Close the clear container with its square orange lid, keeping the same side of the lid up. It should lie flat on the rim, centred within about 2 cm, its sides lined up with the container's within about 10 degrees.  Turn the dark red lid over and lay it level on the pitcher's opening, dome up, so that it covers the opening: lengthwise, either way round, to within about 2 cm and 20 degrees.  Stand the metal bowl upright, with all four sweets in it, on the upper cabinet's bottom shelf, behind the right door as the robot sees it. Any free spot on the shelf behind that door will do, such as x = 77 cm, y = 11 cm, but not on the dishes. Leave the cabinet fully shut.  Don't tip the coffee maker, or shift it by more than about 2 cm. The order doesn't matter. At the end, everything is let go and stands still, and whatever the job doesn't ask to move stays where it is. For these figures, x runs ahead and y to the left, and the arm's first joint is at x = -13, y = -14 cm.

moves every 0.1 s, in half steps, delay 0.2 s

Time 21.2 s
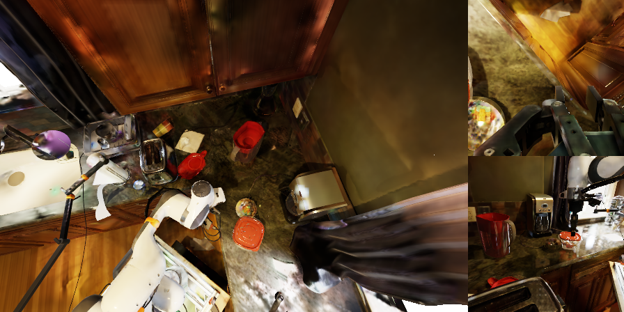C566 R460779303495600497412497548027e410679203

R457498571490514503500
R451498581490514503500
R460500568490512503500
R461502572490512503500
R463504578490514503500
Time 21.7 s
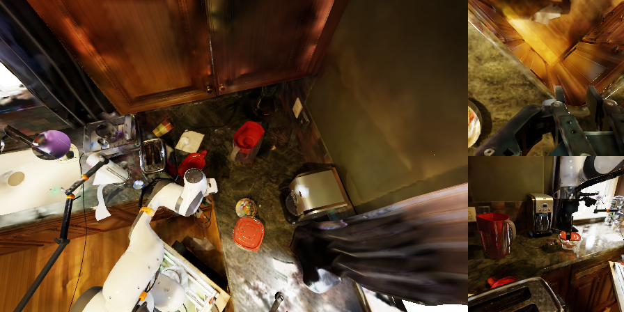C566 R451778314493600494415497552027e412678210

R457502588490516503500
R466502573490514503500
R465506578490512503500
R466508583490514503500
R463508593490514503500
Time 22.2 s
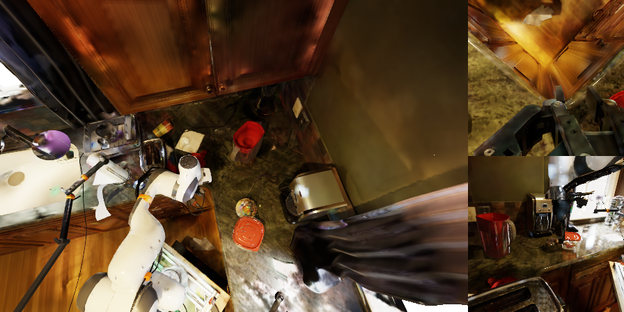C566 R443778325491599492418497557027e416678221

R469508579490512503500
R470512582491512504500
R469514587491514504500
R467514596491516504500
R472512580490514503500
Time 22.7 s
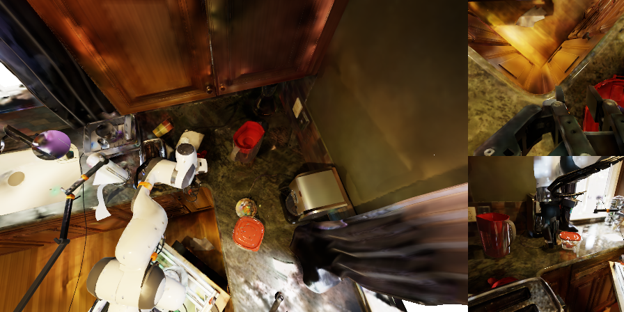C566 R438780337489599490420497560027e419679232

R473518584491512504500
R472520588491514504500
R470524599491514504500
R476520581490512503500
R477526585491512504500
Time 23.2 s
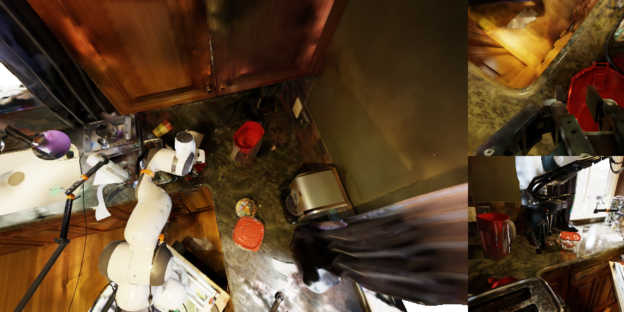C566 R433782350486598488424497565027e422683244

R478530589490514503500
R478534597490516503500
R482530581490514503500
R485538583490512503500
R485544585490512503500
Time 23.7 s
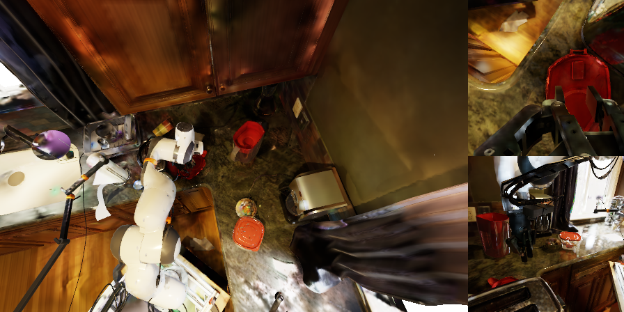C566 R428786364484598486427497569027e425690258

R485548593490514503500
R489542575492512502500
R491550575492512502500
R493558574492512500500
R492566581492512500500
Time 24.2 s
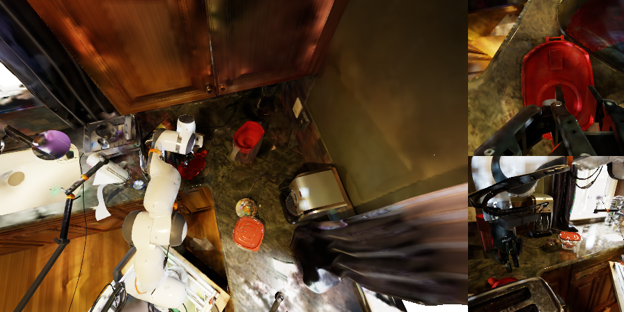C566 R425792377480597484431498572027e427700271

R497556565494510500500
R501560560494508500500
R505558550495508497500
R507556544495508497500
R508552539495506497500
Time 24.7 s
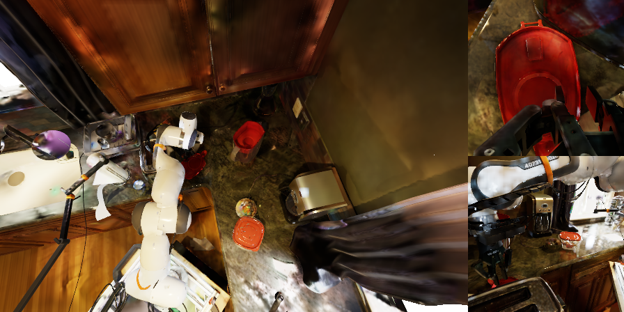C566 R423802387478596483433498574027e428711281

R509546533495506495500
R509536527497506495500
R510532522497506495500
R511528518497506495500
R512528515497506495500
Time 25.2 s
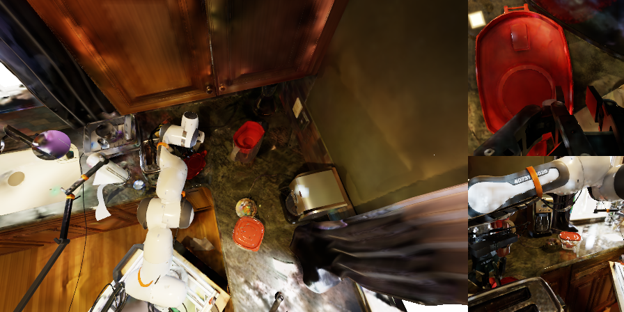C566 R422809392477596483434497575027e428719287

R512528513497506495500
R512530513497506495500
R511526511497506495500
R511522511497506495500
R513518509497506495500
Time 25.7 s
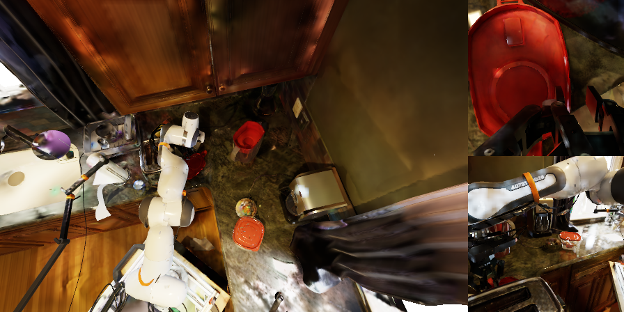C566 R422812394477596483434497575027e428722288

R512514507497506495500
R514512505497506495500
R513512503497504495500
R509512502497504495500
R505508503
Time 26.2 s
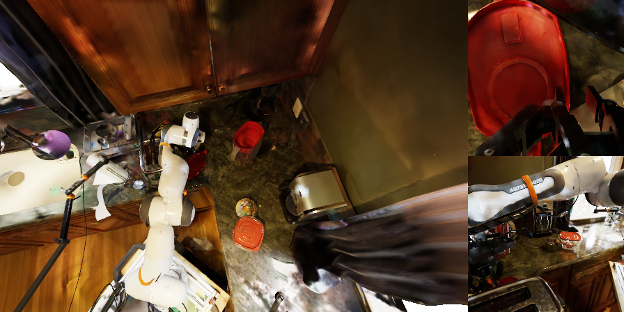C566 R423813395477596483435498576027e428724289

R501504502
hold
hold
hold
hold
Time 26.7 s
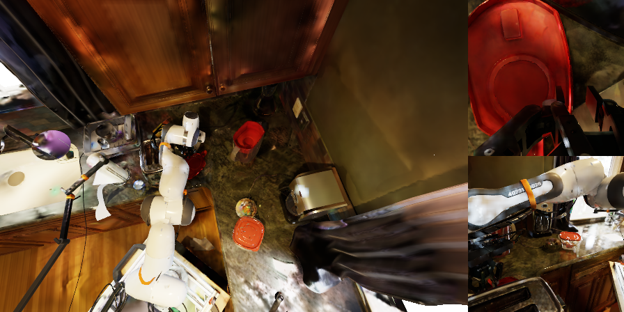C566 R424815395479596482436500577027e428726290

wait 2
R505512503500502500500
R506520507
R509526510501504502500
R507528511
R507526513501504502500
R506524513
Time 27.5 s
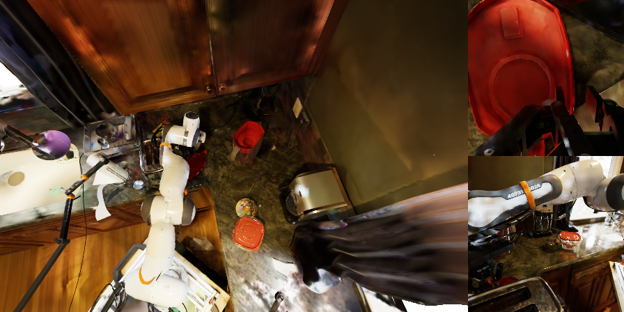C566 R424816395479596482436501577027e428727291

R504522514
R501518510
R500516508
R500512508
R501510510
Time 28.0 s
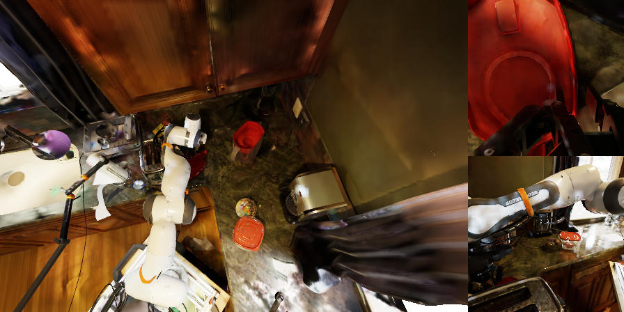C566 R425820396479596481437501578027e429730292

R501508510
R501506510
R501506510
R501506512
R501506510504504501473
R501504510504504501473
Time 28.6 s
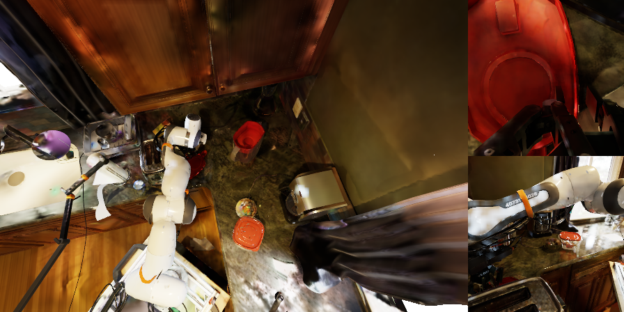C566 R425821395478596480437502578027e429731292

R500504506502502501476
R499502502501502502485
R498500501501502502493
hold
hold
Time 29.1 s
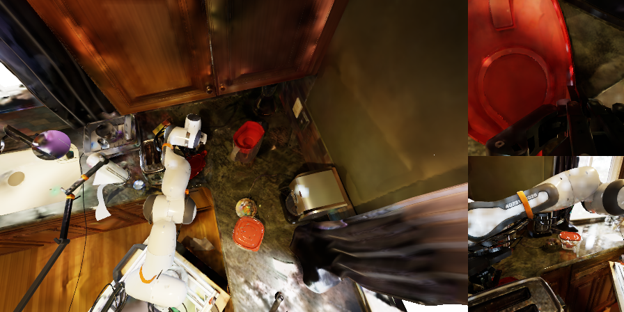C566 R425822397479596482438501578002e429731292

hold
hold
hold
hold
hold
hold
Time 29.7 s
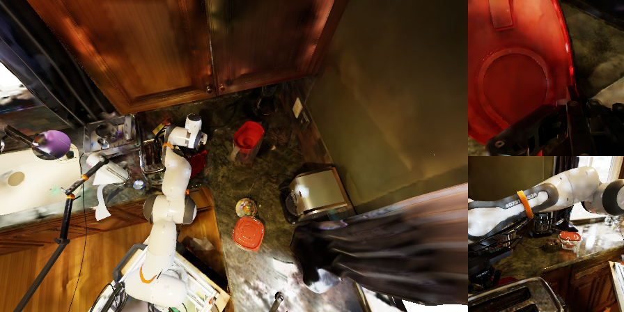C566 R425822397478596483439500579002e429731292

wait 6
R501496498
R503494497500502500498
R513488501500512500498
R523484502500522500498
R538482504500536500498
R550480503499546498498
R556480500499552498498
R555480496498554499498
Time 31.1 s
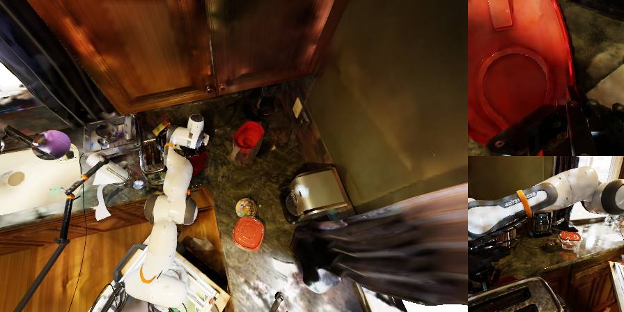C566 R428822399475596486448499586002e430730292

R552482492498554499498
R551484489498554499498
R547486483498554499498
R544486478498556499498
R542484472498556501498
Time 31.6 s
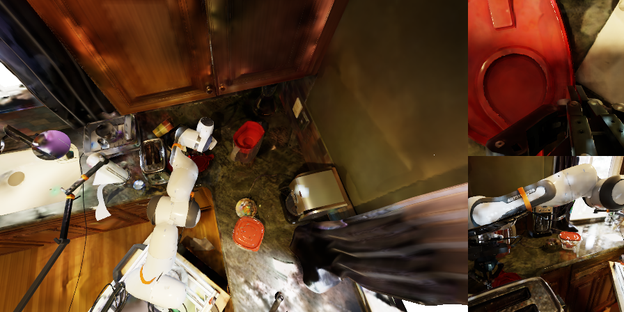C566 R438821400472596495480500598002e434726289

R539484467498556501498
R535484462498554501498
R534484456498554499498
R528484451498554499498
R523482446498556499498
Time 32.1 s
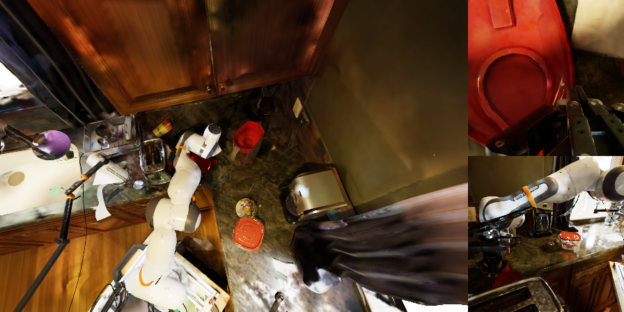C566 R447821397472596505516500599002e436719284

R520482441500556500498
R517482438500554500498
R511482433498554501498
R506482430498554499499
R501480427498554499499
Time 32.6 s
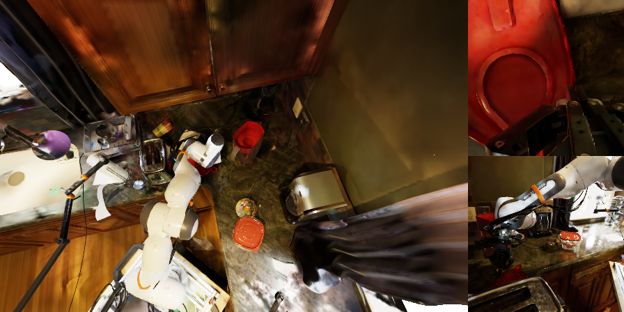C566 R454821390475596514550500586002e435709278

R497480426499554498498
R492480423500554500498
R489480420500554500498
R487482419500554500498
R483482420500552500499
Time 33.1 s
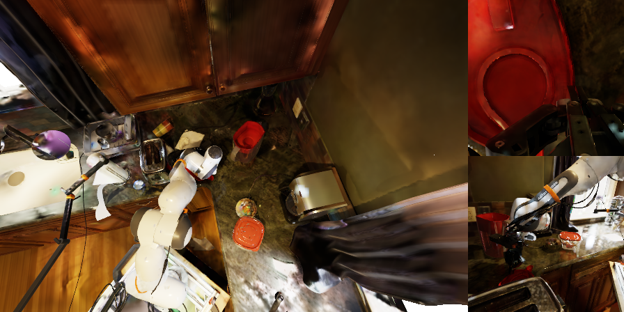C566 R457821379482596521578501563002e431699270

R482482441502536499499
R480482449502532499499
R482482457502528499498
R484482463502528499498
R484484469502522499499
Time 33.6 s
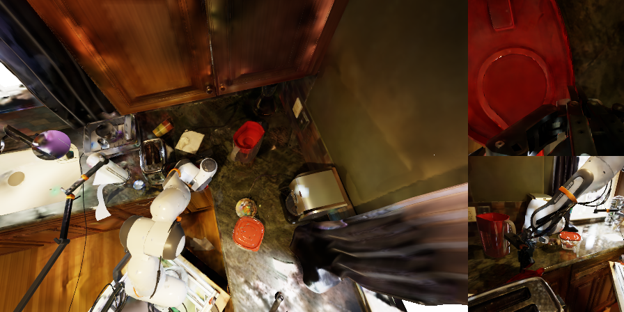C566 R456822366489596525592501538002e427692262

R485484475502518499499
R487486481502514499498
R487488483500514500499
R488490485500512500499
R487490489500510500499
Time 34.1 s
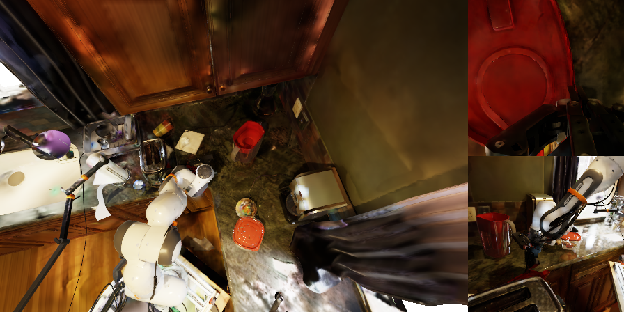C566 R455822360493596526597500524002e425690258

R488492493
R489494497
R490494501
R490494503
R490494503
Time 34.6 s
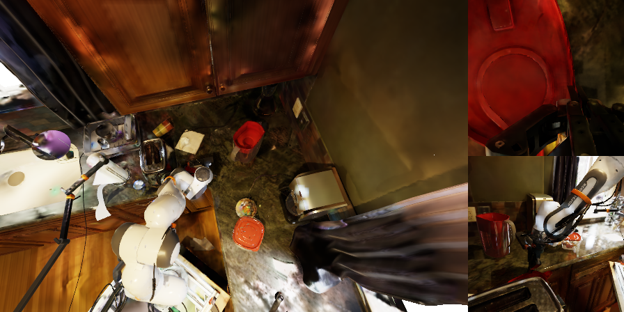C566 R455822358495596527598501517002e425689256

R490494503
R491494504
R493494504
R497494503
R501494502
R504494501
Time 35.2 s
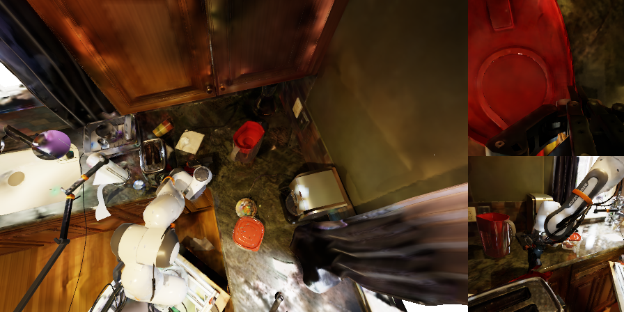C566 R453822358494596527598501518002e424688256

R504494501
R502496501
hold
hold
hold
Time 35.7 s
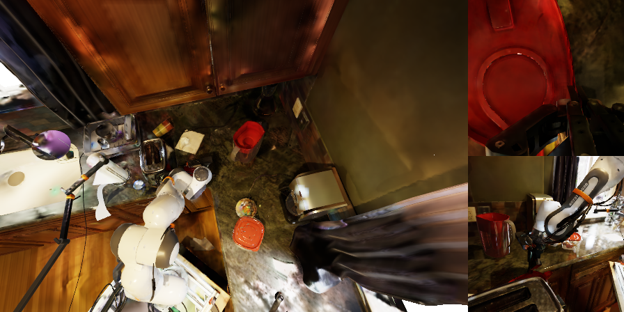C566 R454822358495596527598500519002e424688256

hold
R500500500500500500528
R500500500500500500528
R500500500500500500526
R500500500500500500518
R500502500500500500510
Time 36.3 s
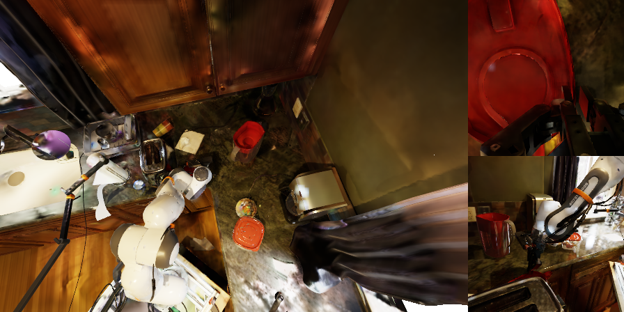C566 R454821358495596527598500518016e424688256

hold
hold
hold
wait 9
R498474501500500500511
R495448497500500500511
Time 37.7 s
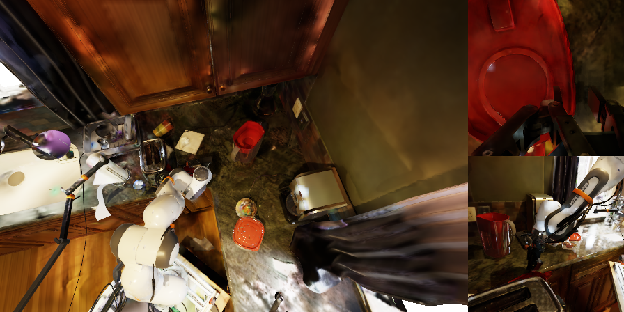C566 R454821358495596527598500518031e424688255

R489414490493490498509
R483388482486480495500
R474382474480470493500
R470388471475464492500
R464404466473462491500
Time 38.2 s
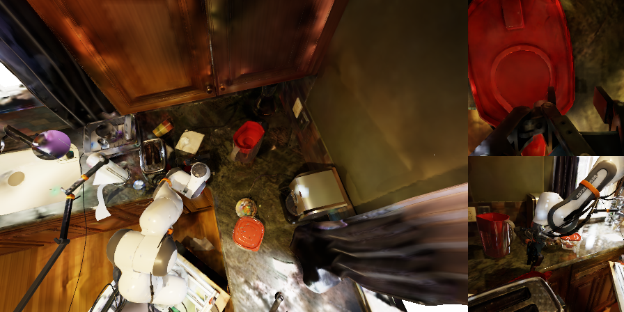C566 R452812356496597522597499525042e423685250

R459420463473460491500
R463438469475464490500
R464450472479468491500
R476468486486430493500
R486482495493396496500
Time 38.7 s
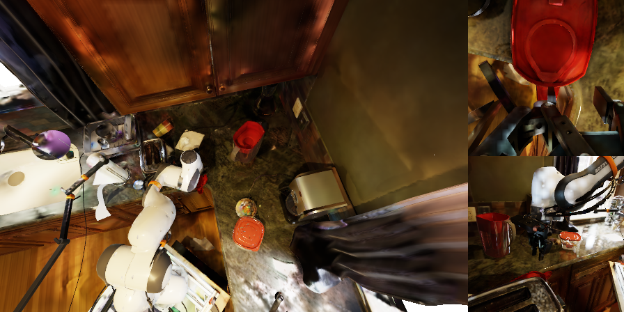C566 R446796349499600505589499546042e422681240

R494490502496406499500
R499494504498390501500
R500494506498376501500
R500494506498396501500
R500494508498386501500
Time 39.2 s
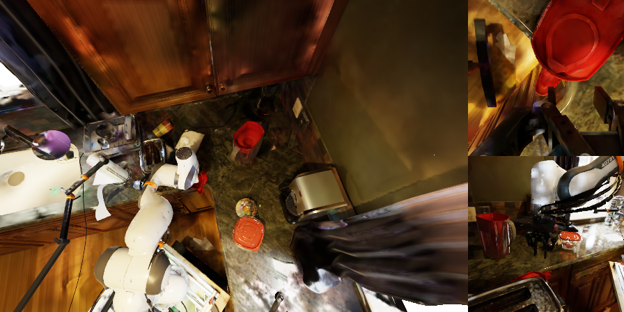C566 R443793347500600500552499586042e421681238

R500494508498374501500
R500494508498396501500
R500494508498386501500
R500494508498376501500
R500494508498398501500
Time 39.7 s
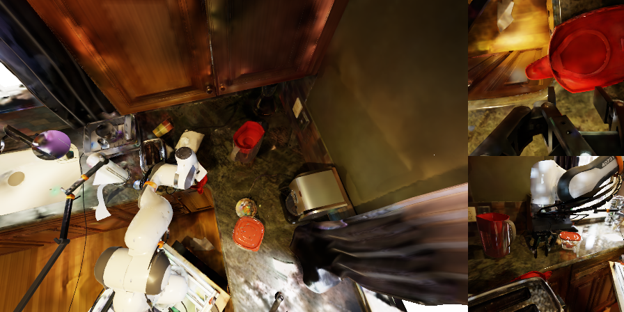C566 R443793347500600500484500599042e421681238

R503494510498386501500
R503494510498374501500
R503496510498396501500
R501496502498428494500
R499498496500456485500
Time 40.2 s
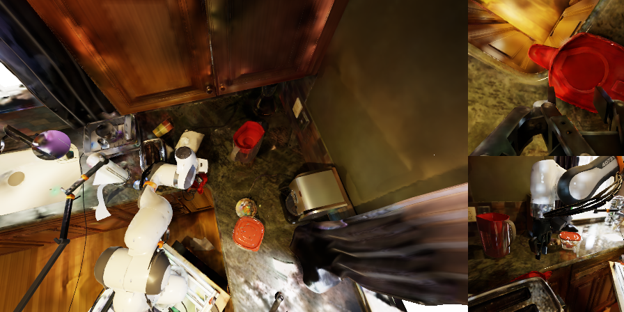C566 R443793347500600500424500565042e421681238

R494502485502464475500
R487504473505464465500
R481506466510464460500
R475506459512466458500
R474508457512468458500
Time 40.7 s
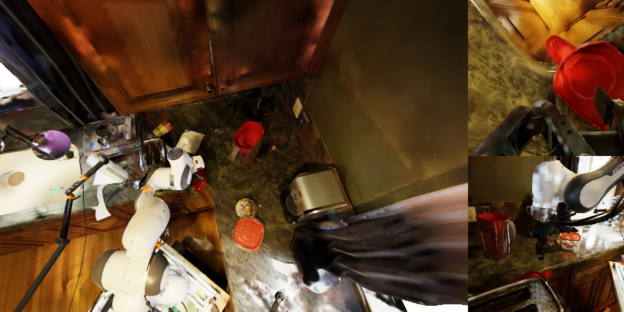C566 R444794344517599501409515538042e419680235

R474508457512468458500
R477512459512468458500
R477514461512466458500
R478518462512466458500
R478520464512466460500
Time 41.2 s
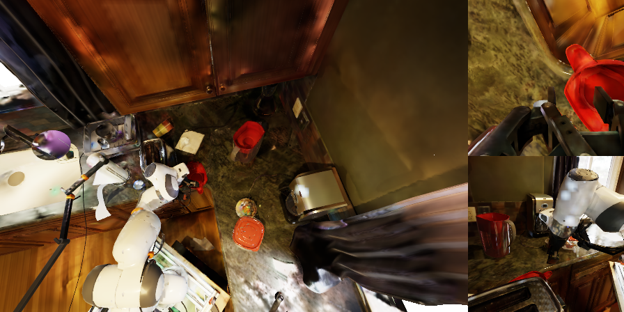C566 R442796337543590510411540523042e417679228

R479522468512466460500
R482524470510466460500
R485526473510468458500
R489528474507470457500
R492530477507470457500
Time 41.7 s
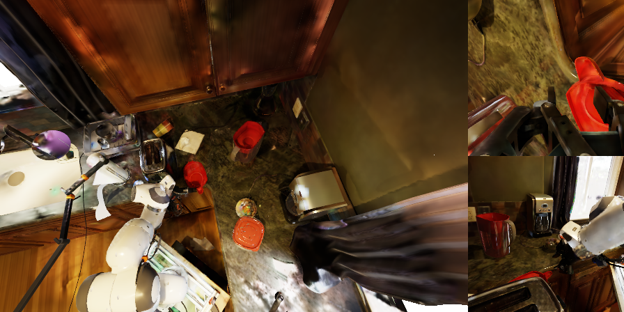C566 R439801331563573527423564508042e414678225

R492536484507470457500
R491544490505470457500
R490548494505470455500
R487552499505470455500
R486556504505468455500
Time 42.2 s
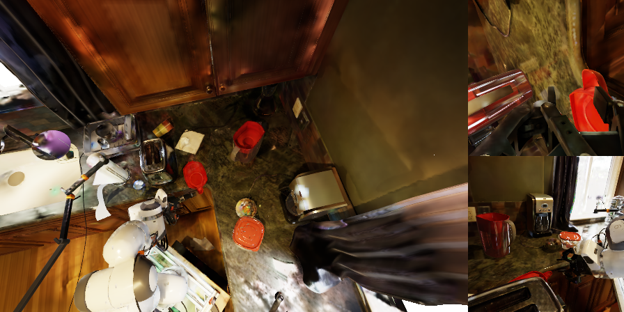C566 R439806327575550544445583500042e412679230

R487558506505468455500
R489562507503470456500
R489552507501478471500
R490550509499482473500
R493542512500484475500
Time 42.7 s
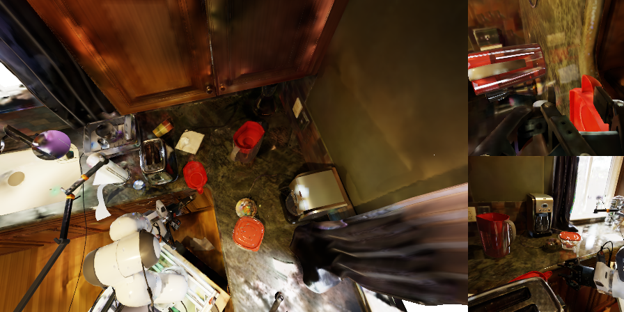C566 R440812326576524560472596496042e410684248

R496536516502484477500
R498538515501486479500
R502538514499490482500
R504536514498492484500
R504534514498492484500
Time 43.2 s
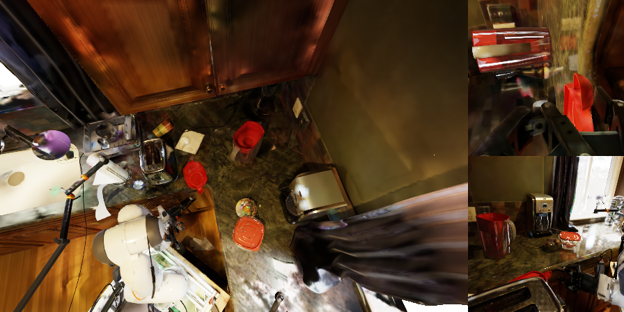C566 R440817327572512569487599497042e409692262

R504530514498494486500
R503526510499496490500
R502522508498498492500
R500516506
R500514506
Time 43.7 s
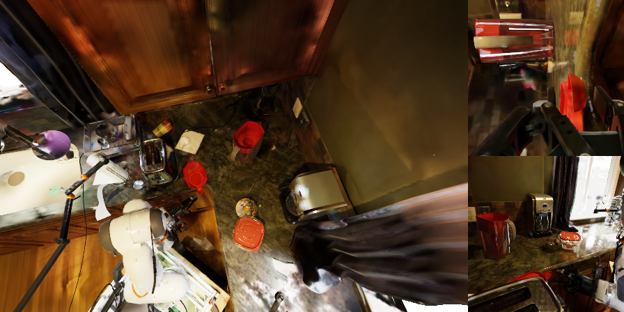C566 R440820328569506572494600497042e409697269

R499512504
R501510504
R501510504
R501508502
R501506502
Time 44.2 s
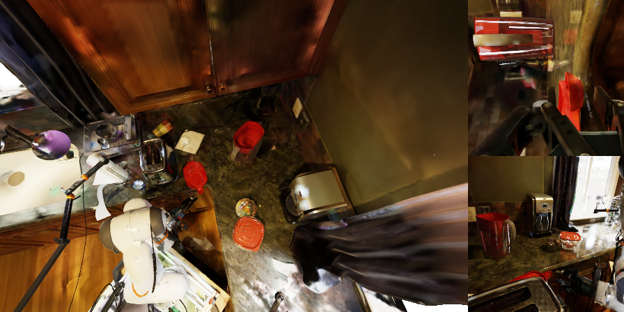C566 R440821329569505572495600497042e408699271

hold
hold
hold
R499496498
R499496498
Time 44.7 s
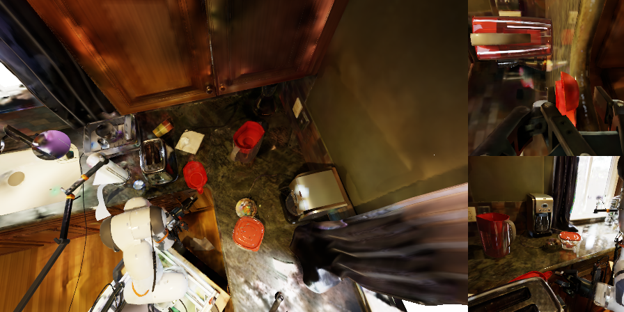C566 R440822329569505572496600496042e407700272

hold
hold
hold
hold
hold
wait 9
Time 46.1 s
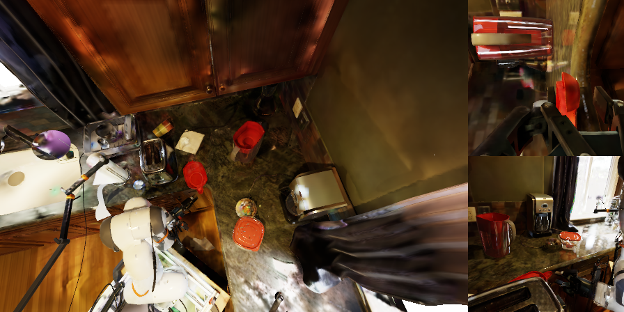C566 R440822329569505572497600496042e407700272

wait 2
R512504515
R523506533
R536508548501502502500
R547510560
R543516553
R536518542
R522520529
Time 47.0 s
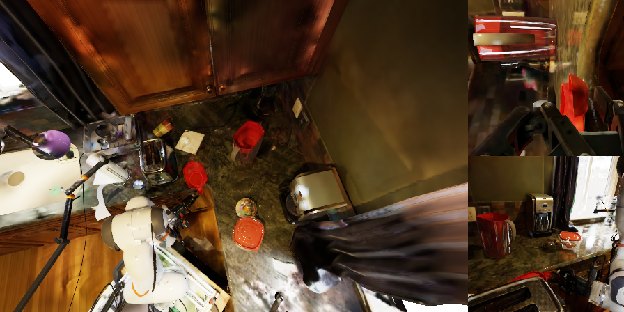C566 R444821334570504571497600498042e409700272

R514520521
R509520518
R508520516
R510520516
R510520516
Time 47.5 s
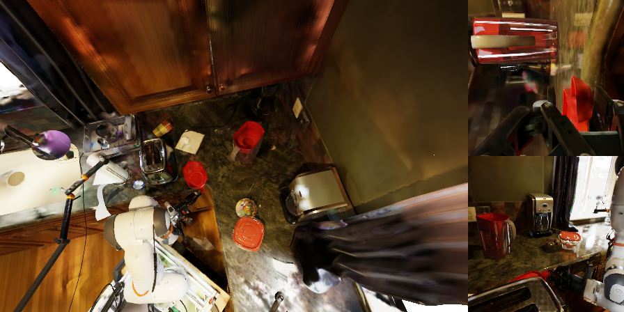C566 R446820336570504571497600498042e411700272

R510518514
R508516508
R503512503
R498510501
R498504499500500500460
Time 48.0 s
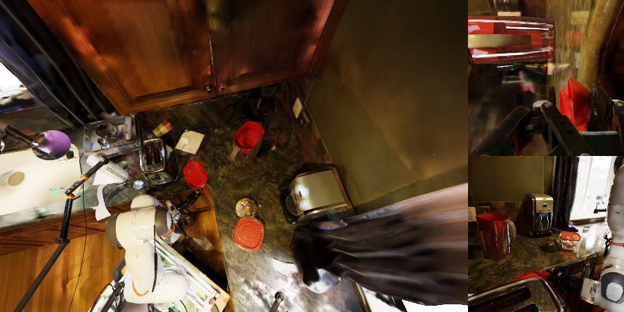C566 R448822338570505571496600496042e412700273

R498500499500500500460
R498498501500500500461
R498496501500500500470
R498496501500500500477
R498496499500500500478
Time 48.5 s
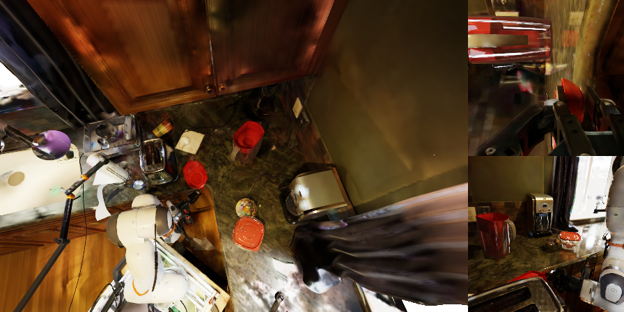C566 R448823338570506571496600496022e412701274

R498496499500500500479
R498496499500500500479
R498496499
R498496499
R498496499
R498496499
R498488499
R499482498
R499456498499500504490
R501432498498500509490
R502404493495500514490
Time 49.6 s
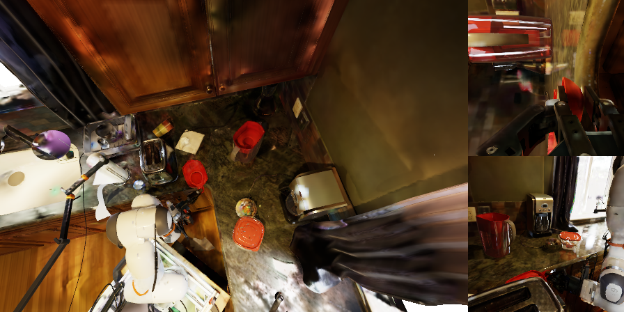C566 R447823339570506571496600496021e412700272

R505382488493500519490
R510384483493500519490
R511392479496500516490
R510426475498502509490
R510458475
